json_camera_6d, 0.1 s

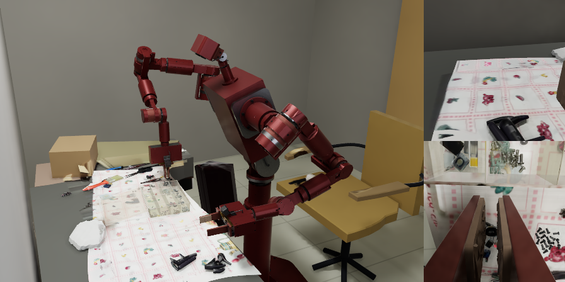R -206 154 1902, 2 96 28, -94 12 -33, 5. L -15 274 1353, -95 17 -27, -31 -32 90, 74. Base. Camera 869, 0 -94 -34
{"right": {"position": [-0.206, 0.154, 1.902], "rotation": [0.349, 0.253, -0.902, -0.937, 0.115, -0.330], "gripper": 0.005}, "left": {"position": [-0.015, 0.274, 1.353], "rotation": [-0.069, -0.932, -0.355, -0.313, -0.318, 0.895], "gripper": 0.074}, "base": [0.000, 0.000, 0.000]}

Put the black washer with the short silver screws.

{"right": {"position": [-0.209, 0.166, 1.874], "rotation": [0.321, 0.301, -0.898, -0.947, 0.105, -0.304], "gripper": 0.002}, "left": {"position": [-0.015, 0.274, 1.353], "rotation": [-0.072, -0.932, -0.355, -0.313, -0.317, 0.895], "gripper": 0.074}, "base": [0.000, 0.000, 0.000]}
